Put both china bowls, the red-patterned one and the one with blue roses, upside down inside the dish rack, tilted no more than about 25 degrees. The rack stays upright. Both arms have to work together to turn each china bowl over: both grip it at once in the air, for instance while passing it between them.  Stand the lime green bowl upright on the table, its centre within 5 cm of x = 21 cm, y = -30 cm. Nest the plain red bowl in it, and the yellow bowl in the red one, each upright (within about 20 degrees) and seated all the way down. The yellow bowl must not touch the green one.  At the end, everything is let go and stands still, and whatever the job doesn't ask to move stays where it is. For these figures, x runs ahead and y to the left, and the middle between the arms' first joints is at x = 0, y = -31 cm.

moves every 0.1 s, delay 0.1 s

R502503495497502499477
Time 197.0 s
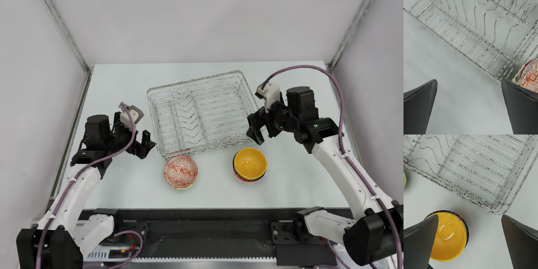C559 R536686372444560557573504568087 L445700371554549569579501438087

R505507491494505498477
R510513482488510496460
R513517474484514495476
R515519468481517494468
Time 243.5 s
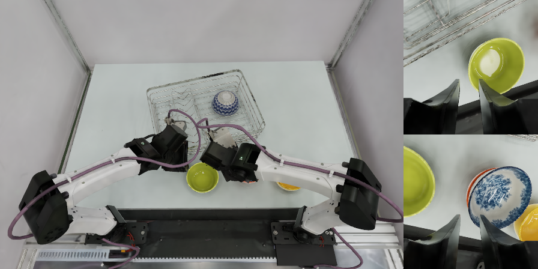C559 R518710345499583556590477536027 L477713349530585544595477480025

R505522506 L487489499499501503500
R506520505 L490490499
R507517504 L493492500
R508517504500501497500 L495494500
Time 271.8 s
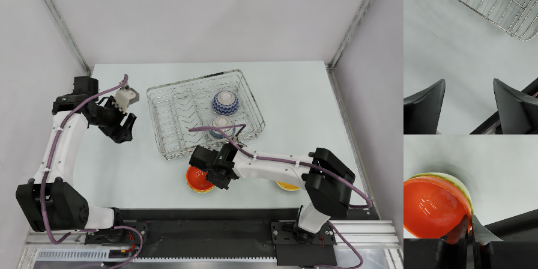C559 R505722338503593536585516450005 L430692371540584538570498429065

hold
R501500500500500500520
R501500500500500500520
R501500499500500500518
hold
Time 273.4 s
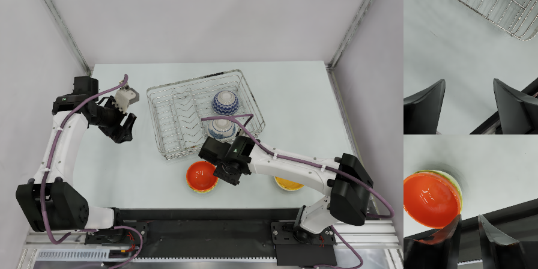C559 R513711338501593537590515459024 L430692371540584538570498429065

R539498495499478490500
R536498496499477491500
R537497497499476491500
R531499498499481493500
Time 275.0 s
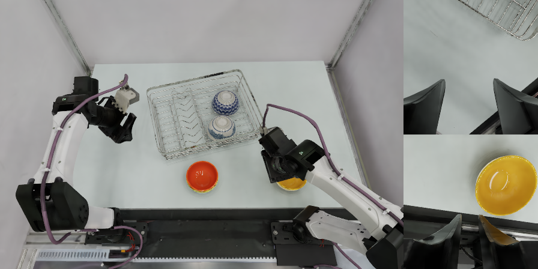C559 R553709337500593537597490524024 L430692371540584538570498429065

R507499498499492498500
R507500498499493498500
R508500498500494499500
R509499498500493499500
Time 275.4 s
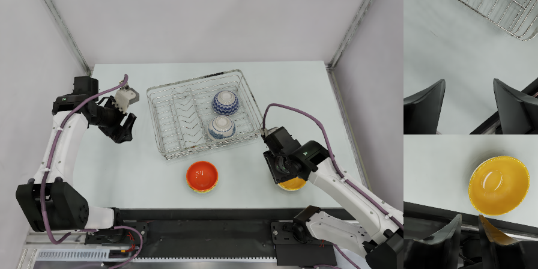C559 R556709337500593537594488531024 L430692371540584538570498429065

R508499499500493499500
R505499499499495499500
R502500499499496499500
hold
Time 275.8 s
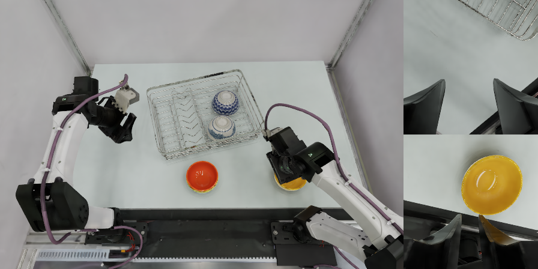C559 R558709337500593538593486535024 L430692371540584538570498429065

hold
hold
R495510503
R491519507
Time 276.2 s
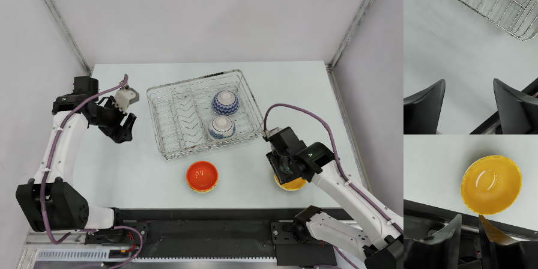C559 R558709337500593537592485537024 L430692371540584538570498429065

R490527509
R489526512502500503500
R489522514504500504500
R489516514505500505500
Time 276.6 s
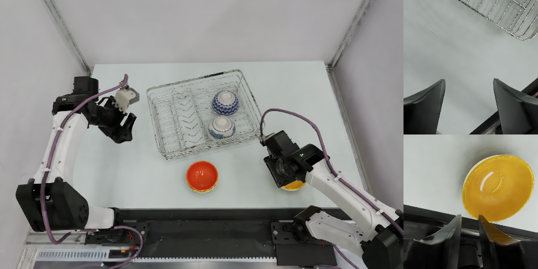C559 R559718337502595532591485537024 L430692371540584538570498429065

R489511515505500504500
R490507513505500504500
R492506511504500503500
R494506509504500503500
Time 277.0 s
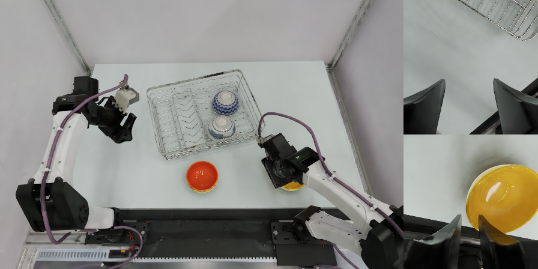C559 R557722338501594534592486537024 L430692371540584538570498429065

R495507508503500502500
R496508507503500502500
R496508507503500502500
R496505507503500502500
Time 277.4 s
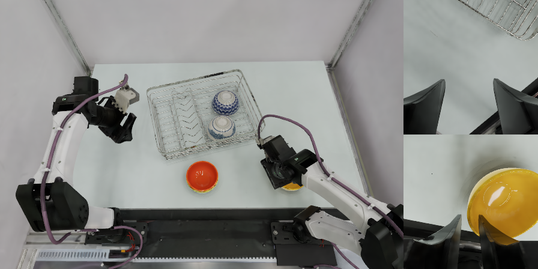C559 R557725338500594535592486537024 L430692371540584538570498429065

R495502508503500502500
R495499508503500502500
R496499507502501502500
R496499506
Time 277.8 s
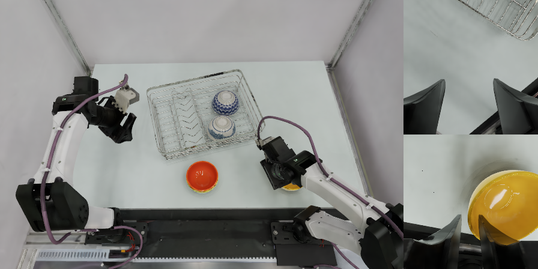C559 R557726339500594535592486537024 L430692371540584538570498429065

R496499506
R496498506
R497498505
R498498503
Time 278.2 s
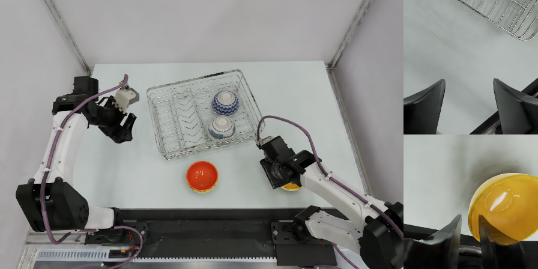C559 R557726340499593536592486537024 L430692371540584538570498429065

R499498502
R499498501
R499498501
R499498501
R499498501
R499498501
R499498501
R499498501
R499498501
R499498501
R499498501
hold
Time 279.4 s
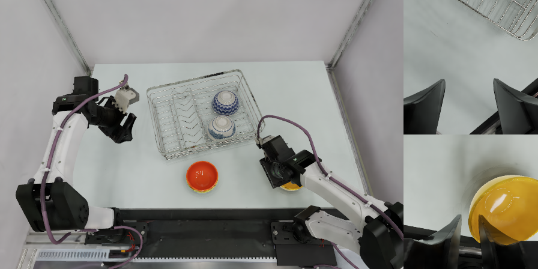C559 R556726340499593536592487537024 L430692371540584538570498429065

hold
hold
hold
hold
R501500499500500500477
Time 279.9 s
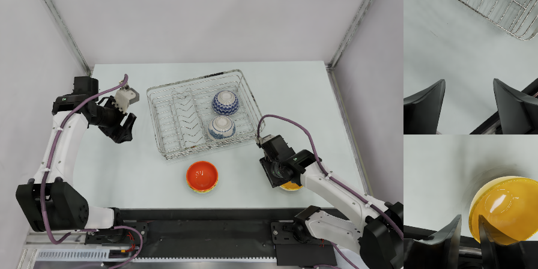C559 R556725340499593537592487537024 L430692371540584538570498429065

R501500499500500500477
R501500499500499500486
hold
hold
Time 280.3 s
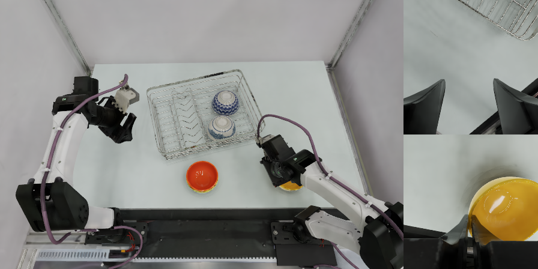C559 R556725341498593537592487537005 L430692371540584538570498429065

R501501499
R501494499
R501486499
R496473498
R490460499501497500496
R478461497501494500496
R470469492500492499496
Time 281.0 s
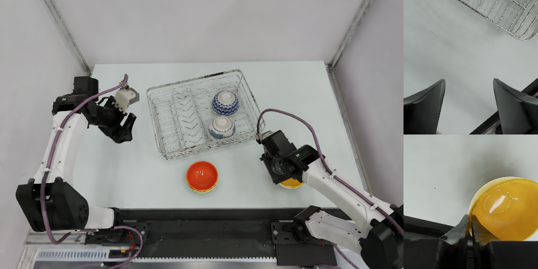C559 R553717341496593537591488539005 L430692371540584538570498429065

R469480489498492497496
R469486489498494496496
R467486492500495496496
R466485494501495497496
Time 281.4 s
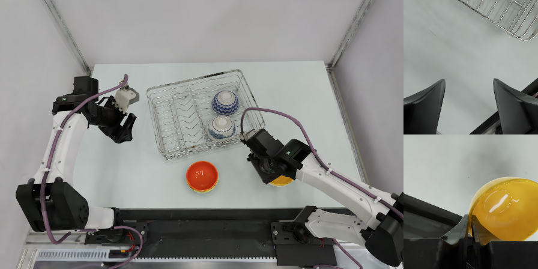C559 R542710338491593535586490551005 L430692371540584538570498429065

R463486495502494498496
R463488496502494498496
R463490496503494498496
R461491496503494498496
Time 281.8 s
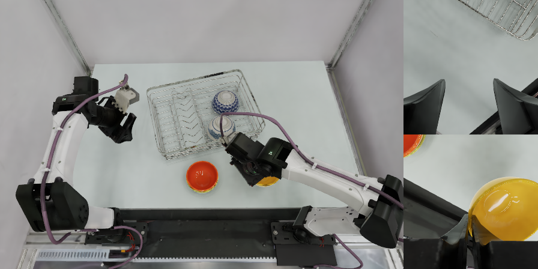C559 R529706335488594533580490560005 L430692371540584538570498429065

R460491496503493498496
R460491496503493499496
R459492496503493499496
R459493496503492499496
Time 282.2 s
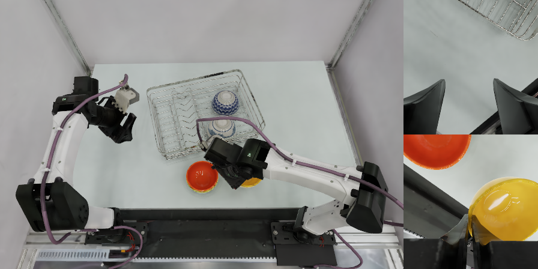C559 R515704332484594531573490568005 L430692371540584538570498429065

R459493496503492498496
R461493496503492498496
R466493497503493498496
R472494498503494498496
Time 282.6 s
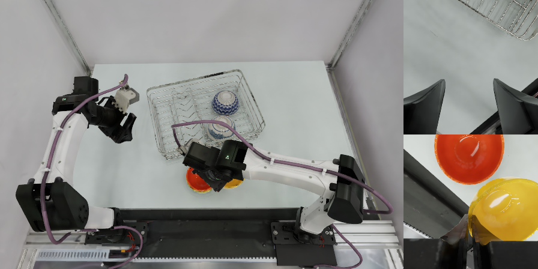C559 R501702330481594530566490574005 L430692371540584538570498429065

R478495499503495498496
R483496499503495498496
R489497500503496498496
R491498500503496498496
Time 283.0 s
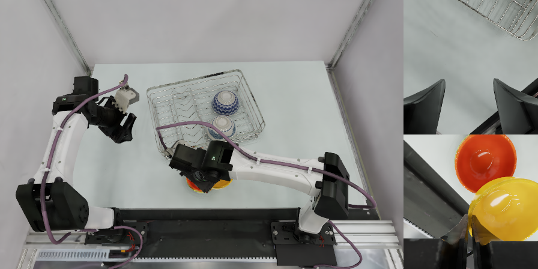C559 R494701329479593529563490577005 L430692371540584538570498429065

R492498501503496498496
R491498500502496498496
R490498500502496498496
R490498500502496498496
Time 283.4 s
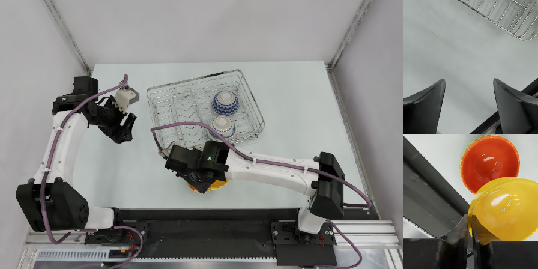C559 R491700328479593529561490578005 L430692371540584538570498429065

R490498499502496498496
R493499499502496498496
R496499500502497498496
R498500500502497498496
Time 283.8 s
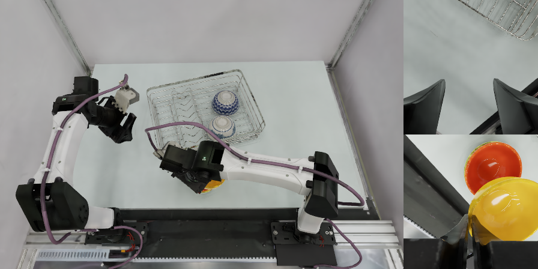C559 R488700328478593529560490579005 L430692371540584538570498429065

R499500501502498498496
R499500501502498498496
R498500501502498498496
R499500501502498499496
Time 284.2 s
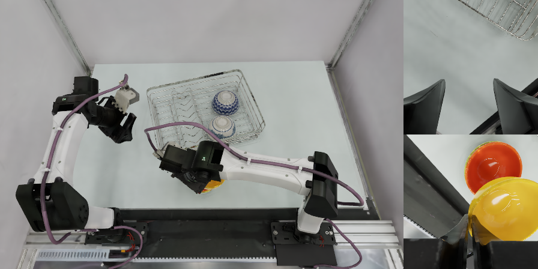C559 R488700328479593528559489580005 L430692371540584538570498429065

hold
R501500502
R501500502
hold
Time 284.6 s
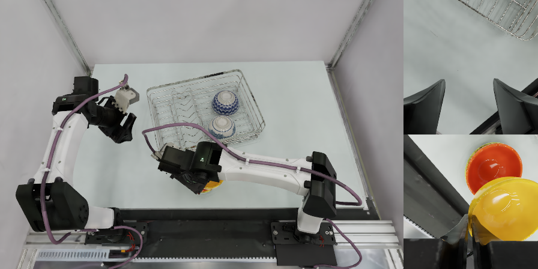C559 R488700328479593529558488581005 L430692371540584538570498429065

hold
hold
hold
hold
